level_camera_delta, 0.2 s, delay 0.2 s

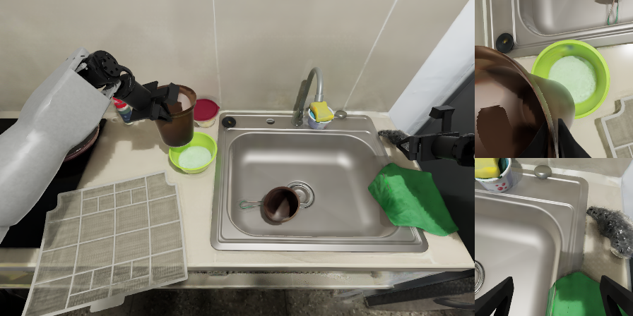R 523 535 439, -11 70 71, 99 0 16, 74. L -189 471 472, 44 87 22, -6 28 -96, 8. Base. Head 0 54. Camera 712, 1 81 58, 100 -1 0

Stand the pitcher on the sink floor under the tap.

R500500500500500500501 L536493495501501500493 B500500500 E500500
